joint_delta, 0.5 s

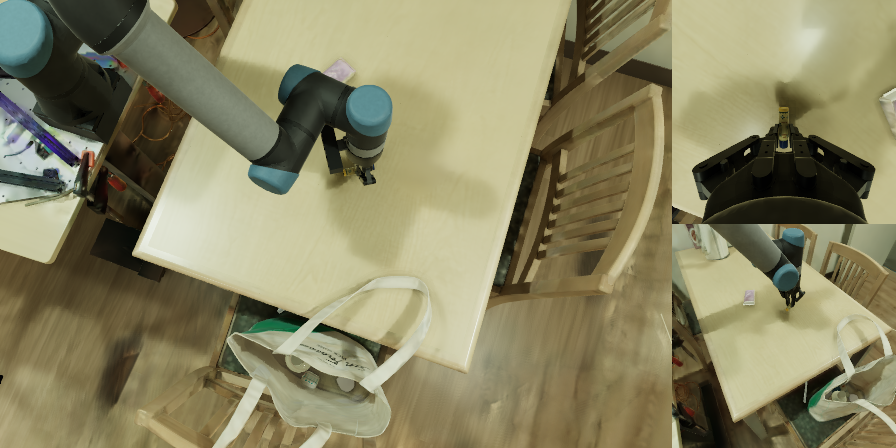R joints -188 -52 104 -141 -90 -219, 615 49 52, -1 0 -100, -51 86 0, 15. Camera 681 -322 1119, -7 21 -97, 95 31 0

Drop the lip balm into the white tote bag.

R500478498522499500485
